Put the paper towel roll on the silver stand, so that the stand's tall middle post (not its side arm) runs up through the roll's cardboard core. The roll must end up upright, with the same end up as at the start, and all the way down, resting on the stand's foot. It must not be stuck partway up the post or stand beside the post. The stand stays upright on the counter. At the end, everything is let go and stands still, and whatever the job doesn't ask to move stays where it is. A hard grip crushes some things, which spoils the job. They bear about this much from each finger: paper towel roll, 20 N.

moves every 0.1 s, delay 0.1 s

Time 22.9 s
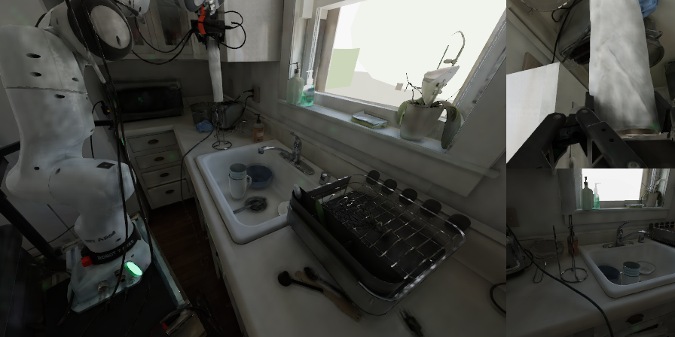C533 R448494517496574567400501493056e404490371

R497518498496500500500
R497518498496500500500
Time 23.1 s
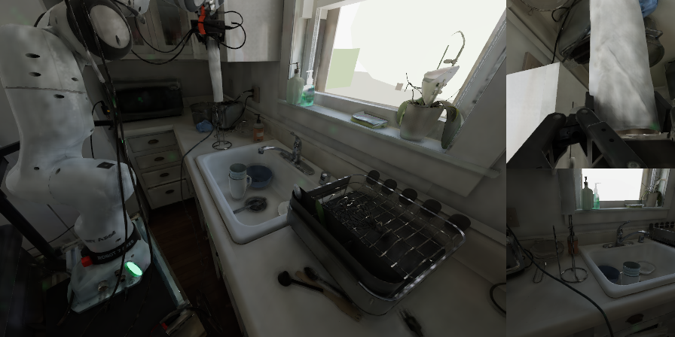C533 R448494517496574568400501493056e403490371

R497518498496500500500
R497518498496500500500
R498518498496500500500
R498518498496500500500
R498518498496500500500
R498518498496500500500
R498518497496500500500
R498518497496500500500
R498512497496500500500
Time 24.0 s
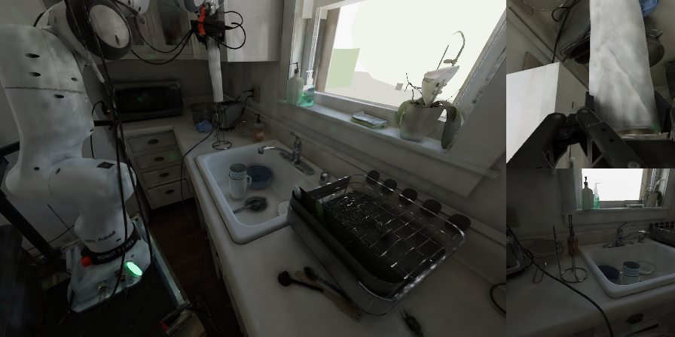C533 R448494517496574568400501493056e403490371

R498506498496500500500
R498500498496499500500
R498494498496499500500
R497490496496500500500
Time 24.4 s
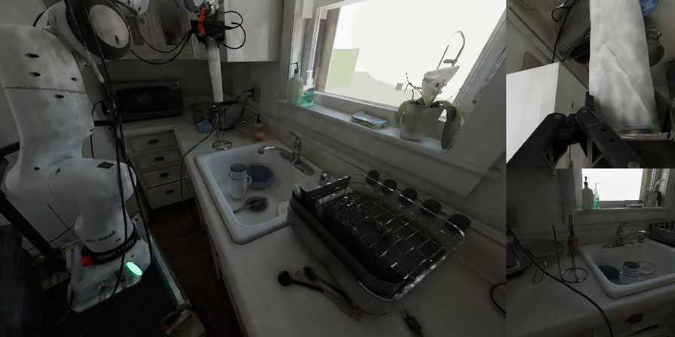C533 R447494516496574567400501492056e403490371

R498485497
R500486499
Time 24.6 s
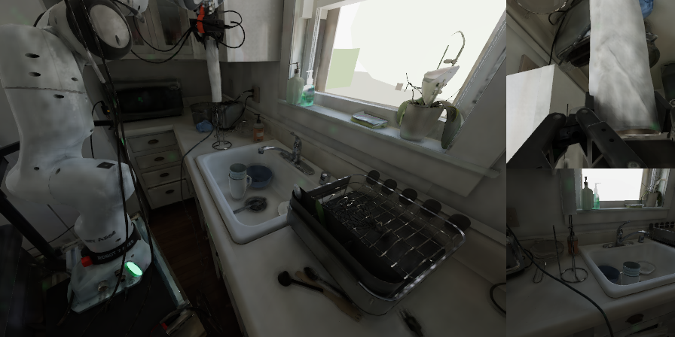C533 R446493516495575566400501491056e403490371

R502490500
R504493501
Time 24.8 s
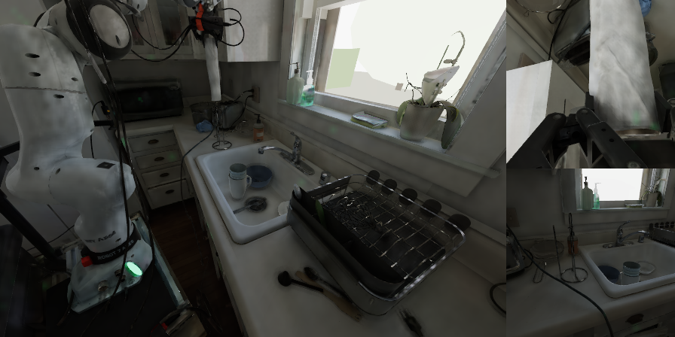C533 R445492515494575566400501490056e403490371

R505496502498502499500
R505496502498502499500
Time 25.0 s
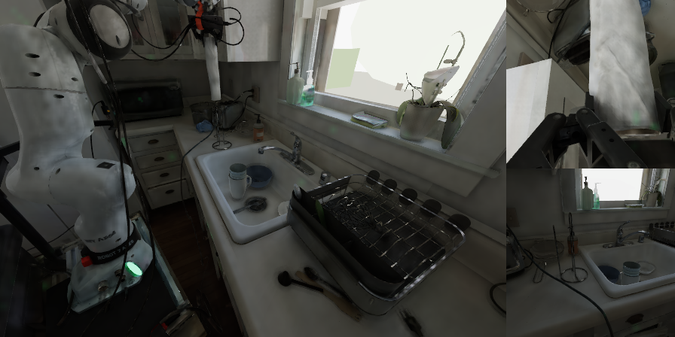C533 R445491515494575566400501490056e404490371

R505496502498502499500
R504494502
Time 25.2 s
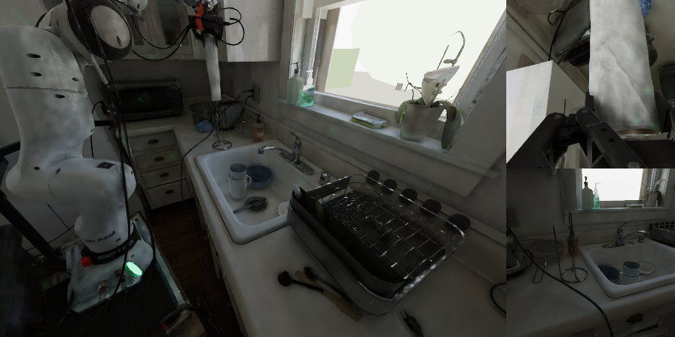C533 R446492515494576565400501491056e404490372

R502493502
R500493502
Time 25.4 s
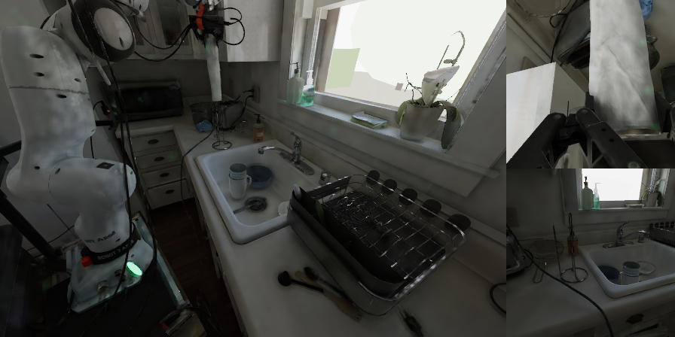C533 R446492515495576564400501492056e404491373

R499494501
R499497500
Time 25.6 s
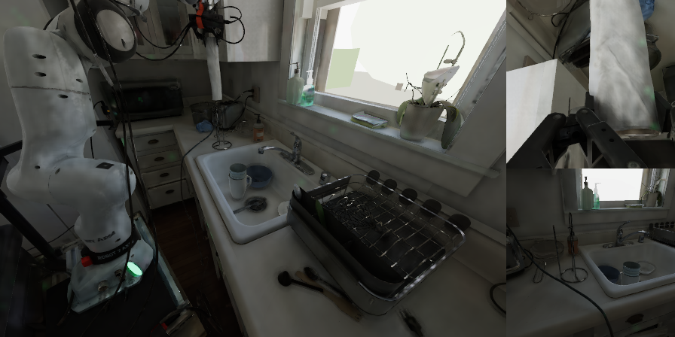C533 R446491516496576565400501492056e404492374

hold
hold
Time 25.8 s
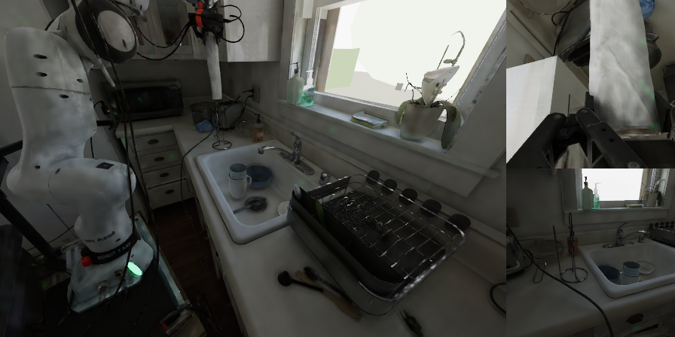C533 R446490516496576565400502492056e404492374

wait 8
R500502498502500501500
R500502497503500501500
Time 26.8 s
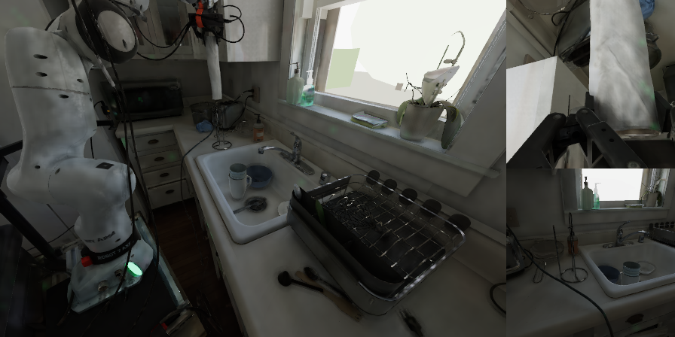C533 R446490516496576565400501492056e404492374

R499504497504500500500
R498506496503499500500
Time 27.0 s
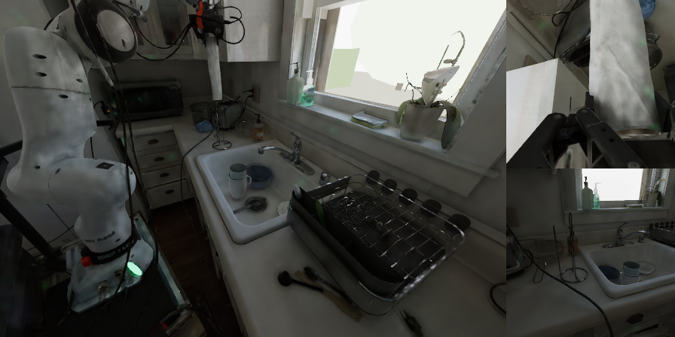C533 R447491516496576565400501493056e404492373

R497509496
R496510496
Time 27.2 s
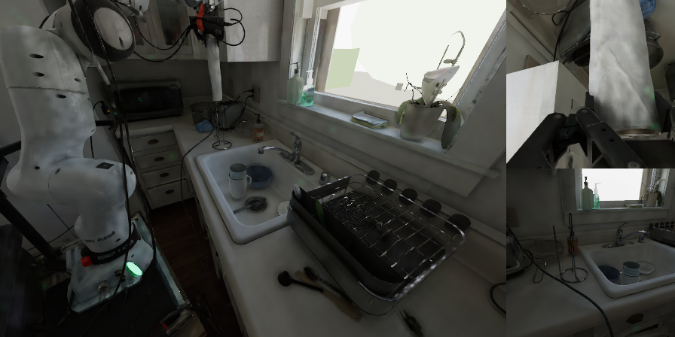C533 R447492516496575566400501493056e404491372

R497507497
R497506497
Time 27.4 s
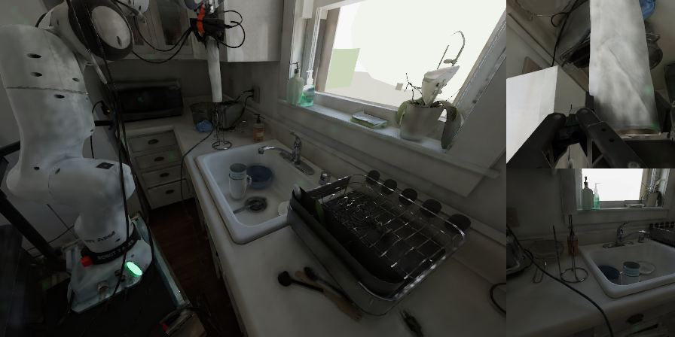C533 R447494516496575566400500493056e404490371

R497505497
R498505497
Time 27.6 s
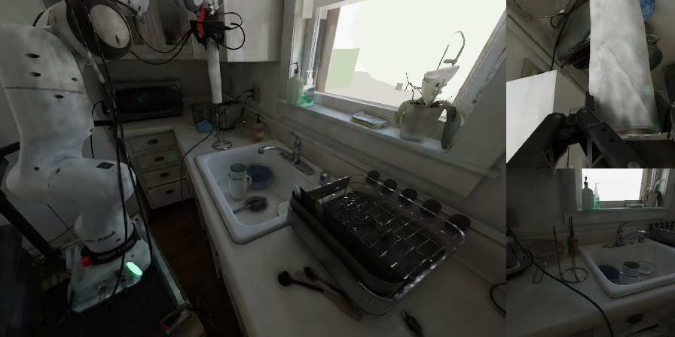C533 R447495516496575566400500493056e403490370

R498506497
R498507497
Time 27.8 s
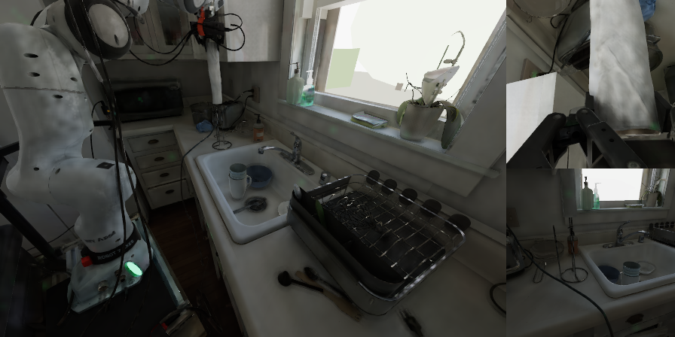C533 R447496516496575566400500493056e403489370

R497506497
R497503497
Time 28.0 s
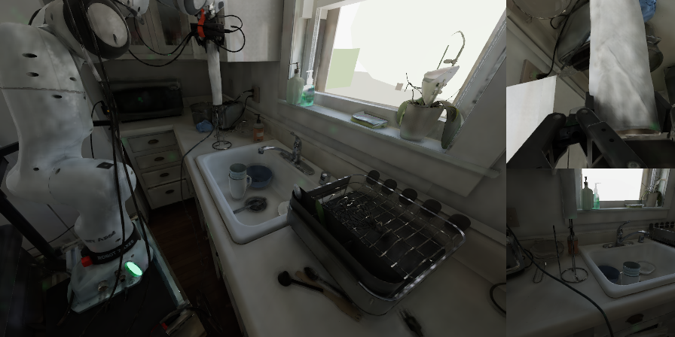C533 R447498516496575566400500493056e403489369

R497500497
R498499497
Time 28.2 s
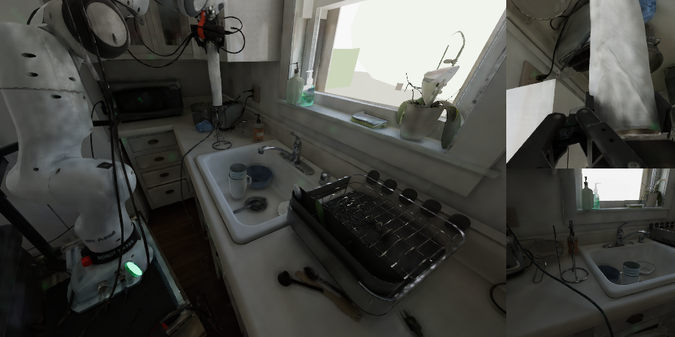C533 R447499516496575566400500493056e403489369

R498498497
R499498498
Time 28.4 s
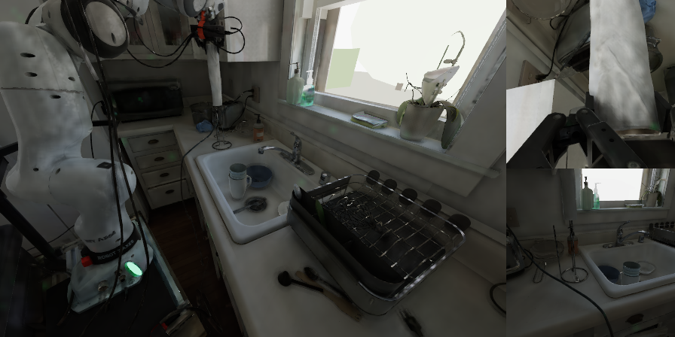C533 R446499516496575566400501493056e403489368

R500499498
hold
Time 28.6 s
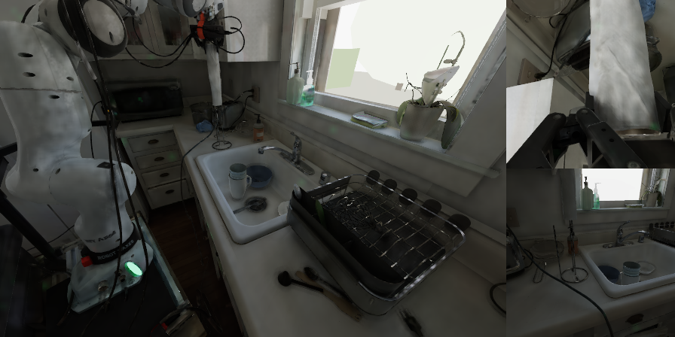C533 R446498515495575567400501492056e403488368

hold
hold
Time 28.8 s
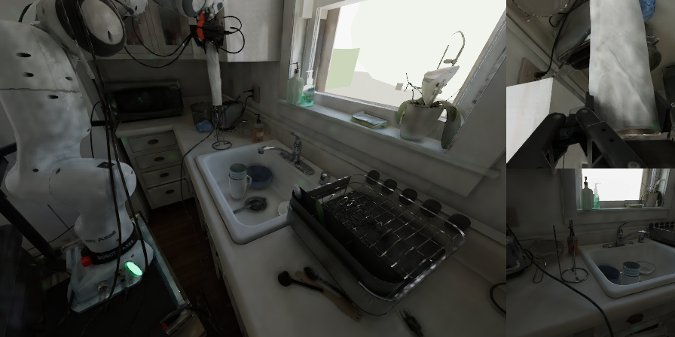C533 R446498515495574567400501492056e402488367

hold
hold
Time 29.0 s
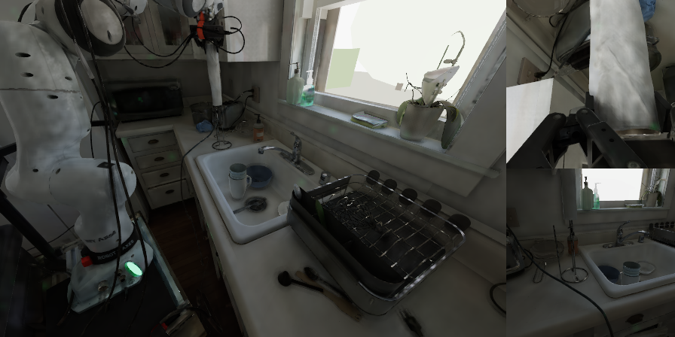C533 R446498515495574567400501492056e402488367

hold
R501512501
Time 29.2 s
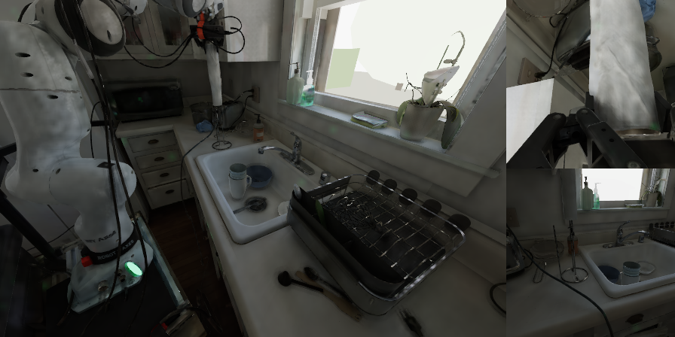C533 R446498515495574567400501492056e402488367

R500525502
R500539501
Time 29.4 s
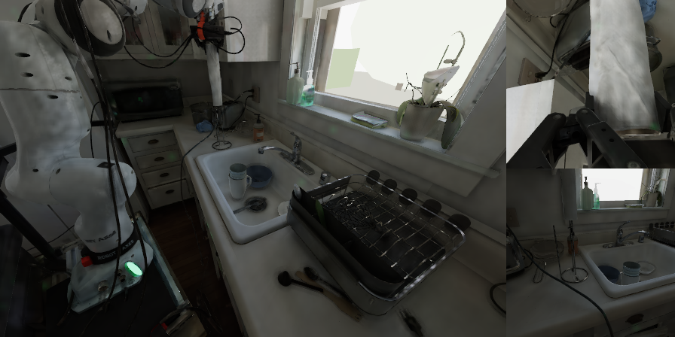C533 R446500515496574567400502492056e402488367

R499547500
R497544498
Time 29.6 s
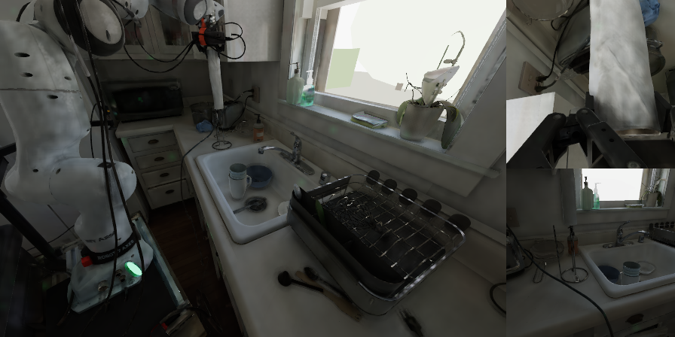C533 R447505516497574567400502492056e402488366

R496544496
R495543496
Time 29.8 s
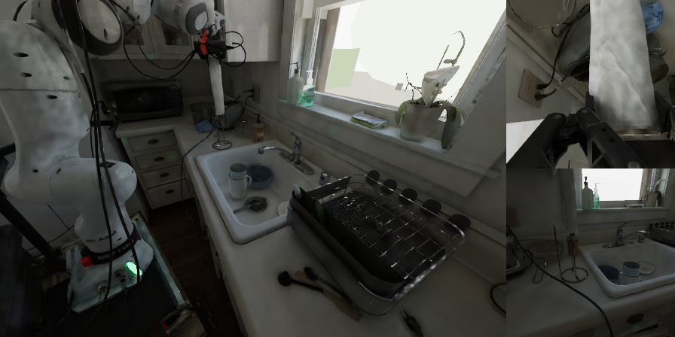C533 R448513516497575566400503493056e402487366

R495541496
R495542496
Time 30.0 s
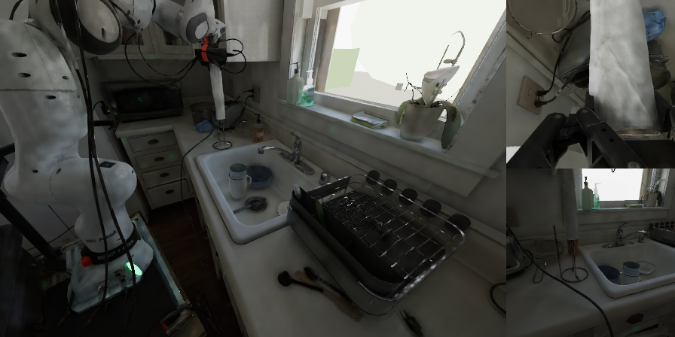C533 R448520516498575566400503493056e401487365

R495543497502500503500
R495542497502500503500
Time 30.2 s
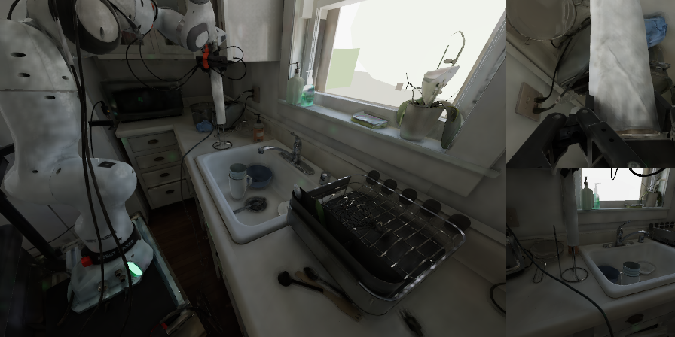C533 R448527516498575566400503493056e401487365

R495543497502500502500
R496543498
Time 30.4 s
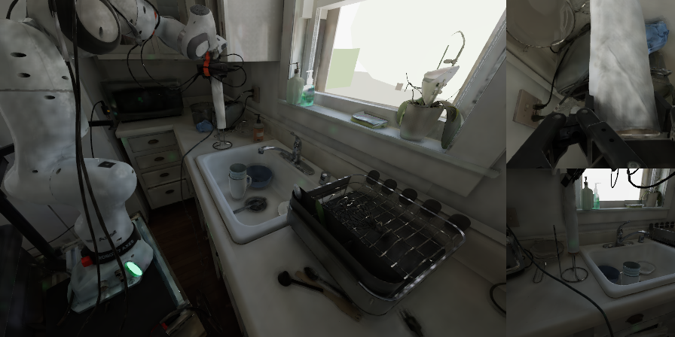C533 R448534516498575566400503493056e401487365

R497541498
R498539499
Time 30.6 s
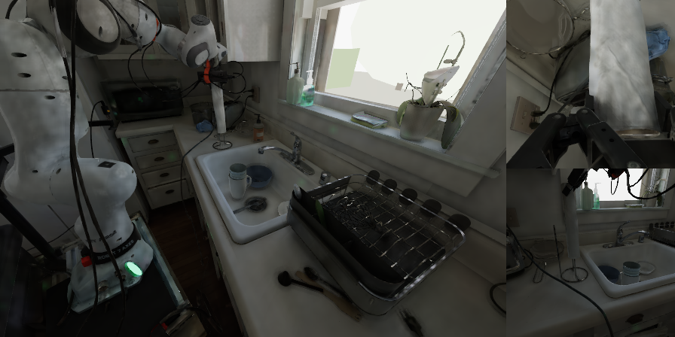C533 R447541515498575566400503493056e401487365

R500536501
R500531502
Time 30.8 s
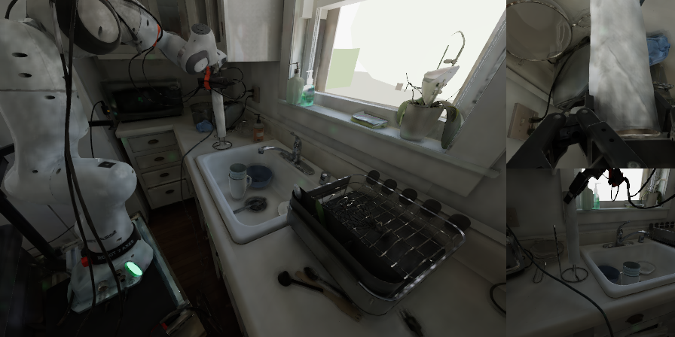C533 R446547515497575566400503492056e401487365

R501523503
R501518504
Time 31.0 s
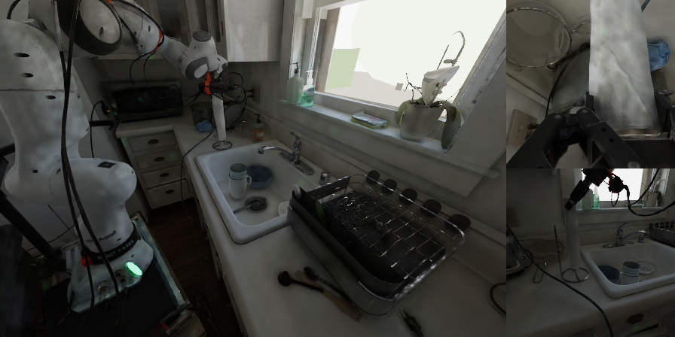C533 R446552514497575566400503492056e401487366

R501515505
R502513505
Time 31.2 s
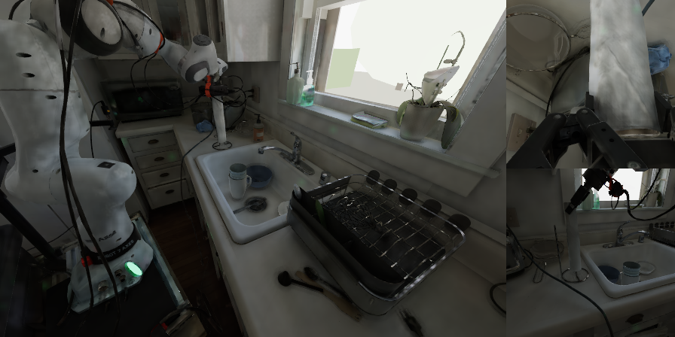C533 R446554514497575566400503492056e401487366

R502512505
R502509506
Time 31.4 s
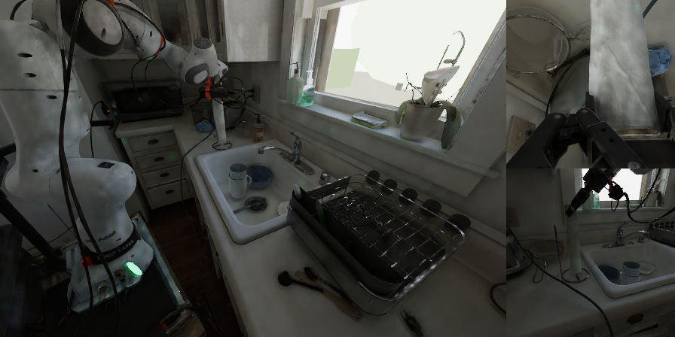C533 R446556514497575566400503492056e401488367

R502508506
R502508506
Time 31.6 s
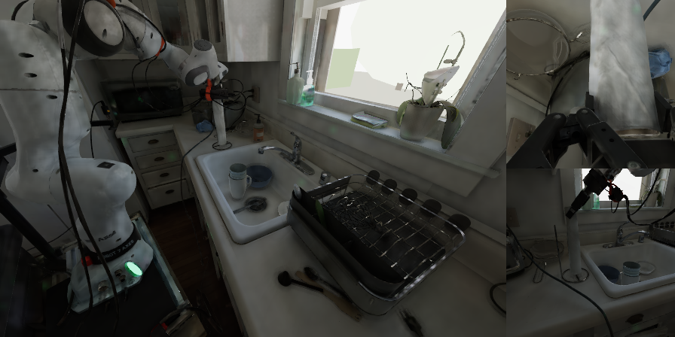C533 R446558514497575566400503492056e401488367

R502509506
R502509506
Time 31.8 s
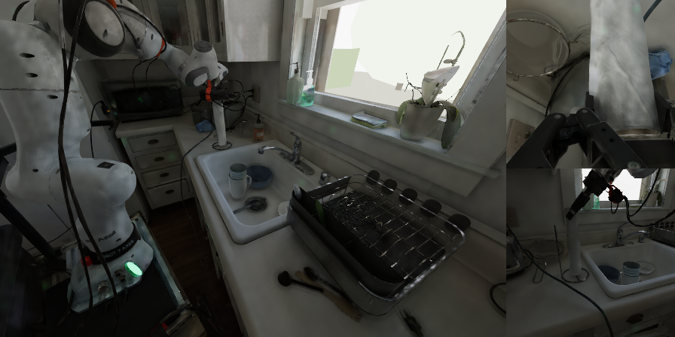C533 R446559514497575566400503492056e401488367

R502506506
R502505505
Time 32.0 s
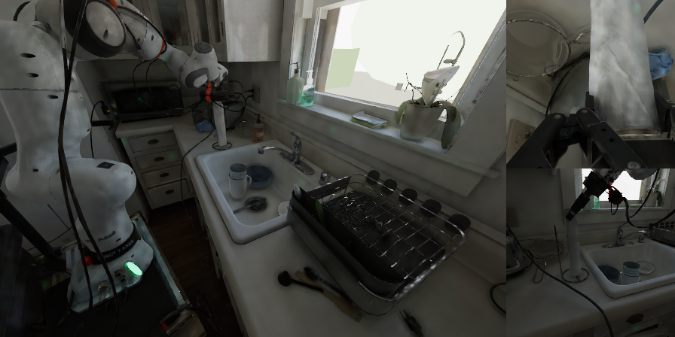C533 R446559514497575567400503492056e401488368

R502505505
R502506505
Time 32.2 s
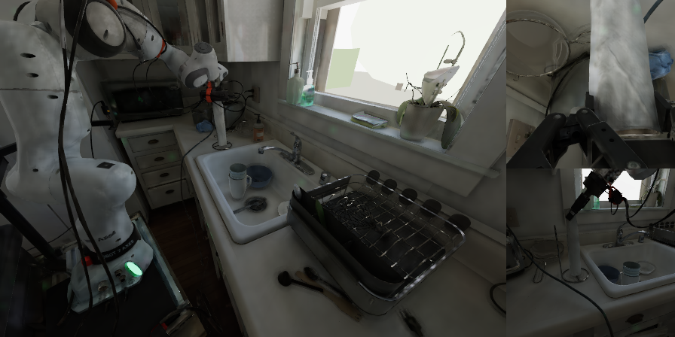C533 R446559514497575567400503492056e401488368

R502505505
R501505504
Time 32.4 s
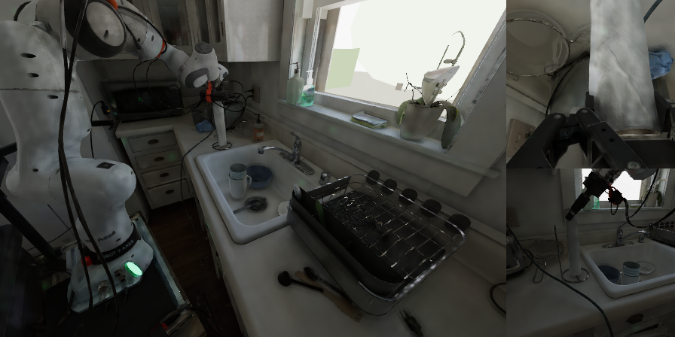C533 R446560514497574567400503492056e401488368

R501505504
R500505504
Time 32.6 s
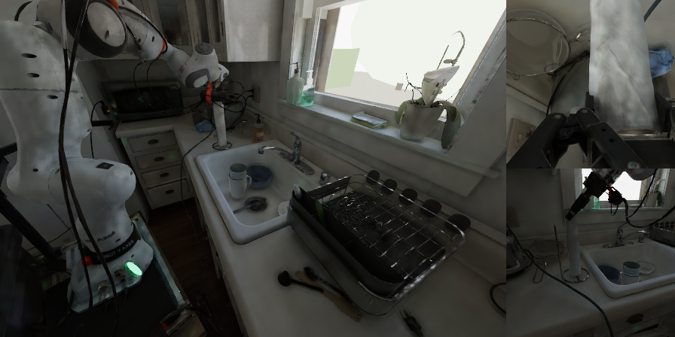C533 R447559514497574568400502493056e401488368

R500505503
R499505502
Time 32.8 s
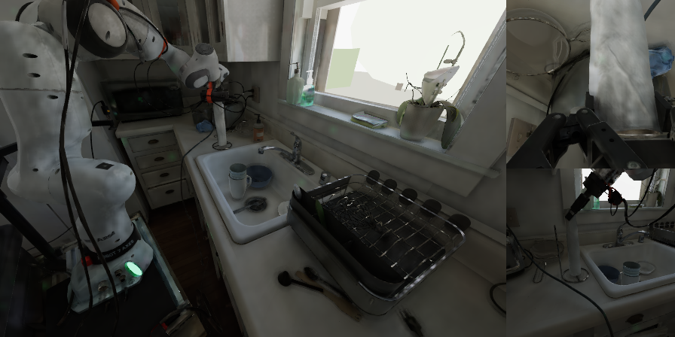C533 R447560515497573568400502493056e401488368

R499505501
R499505500
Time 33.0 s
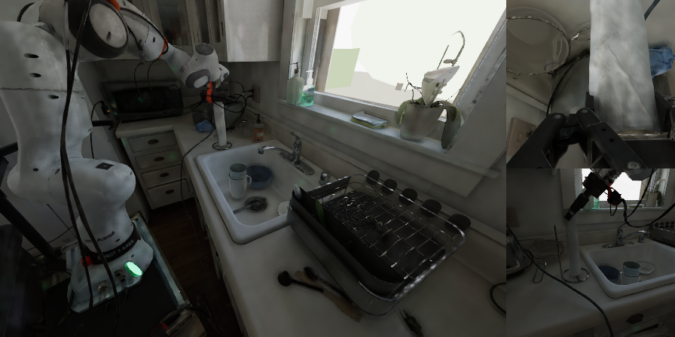C533 R447560515497573568400502493056e401488369

R500505500
R500505499
R500505499
R500505499
R499505499
R499505498
R500505498
R500505498499499501525
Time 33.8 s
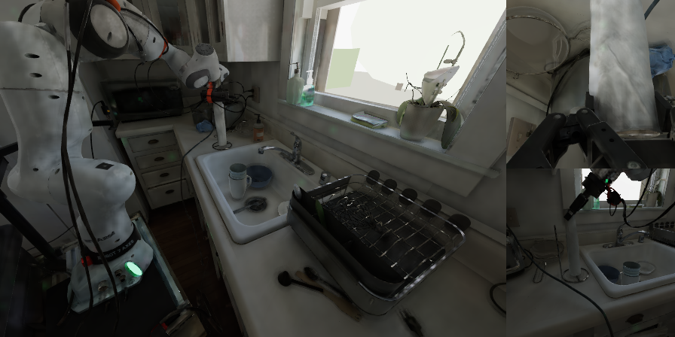C533 R447560516497573568400502493056e401489369

R500505498499499501525
R499504498499499500523
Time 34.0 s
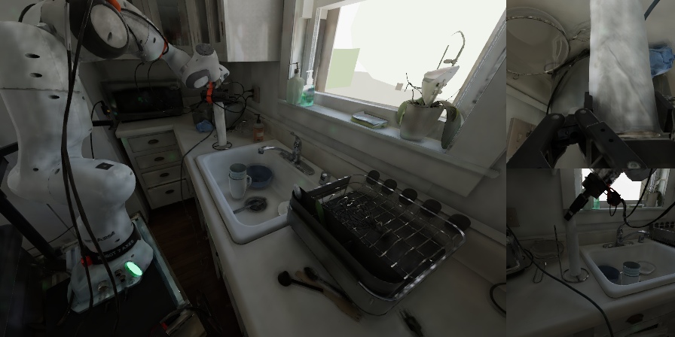C533 R447561516496574568400502493063e401489369

R499496499500499500512
R498488499
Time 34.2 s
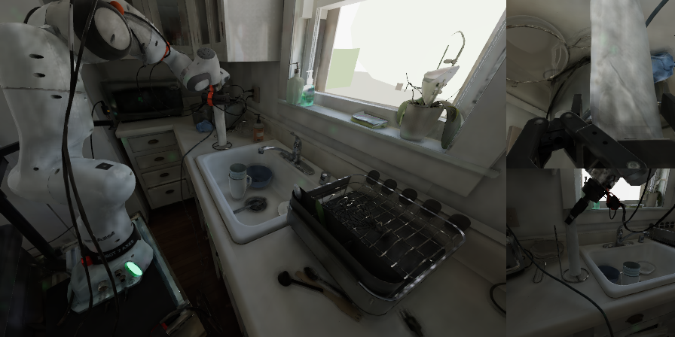C533 R447564516496575566400501493079e402490370

R499486499
R499487498
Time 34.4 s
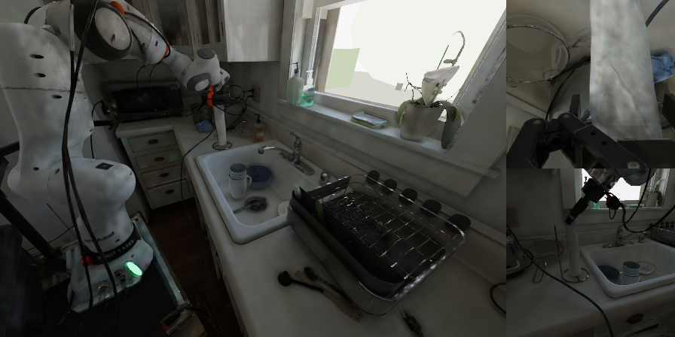C533 R447564516496575567400502492080e402489370

R499491498
R499496498
